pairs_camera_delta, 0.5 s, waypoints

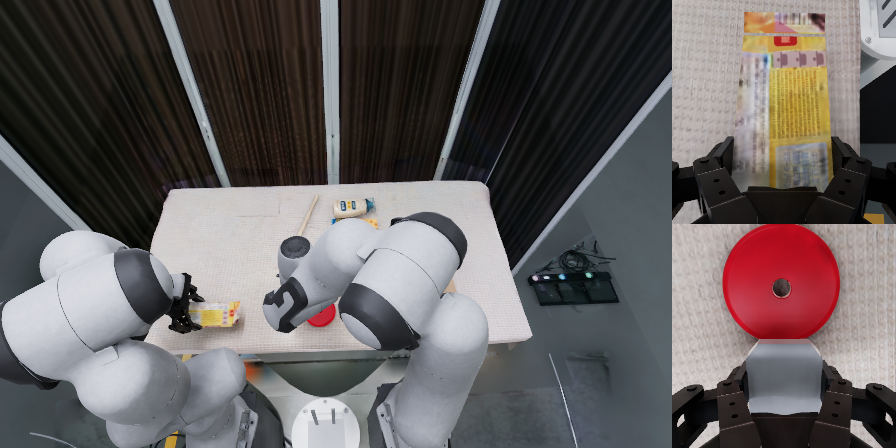R -113 238 1155, -6 57 82, -13 81 -57, 48. L -395 261 1122, 40 50 77, 6 82 -56, 68. Camera 1137, 0 -56 -83

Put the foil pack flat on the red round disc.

R: position x=+8 y=-4 z=-11 rotation rx=+0.8 ry=+3.2 rz=+1.5 grip=-39 | L: position x=+2 y=+12 z=+31 rotation rx=+0.4 ry=+5.1 rz=-1.6 grip=-40
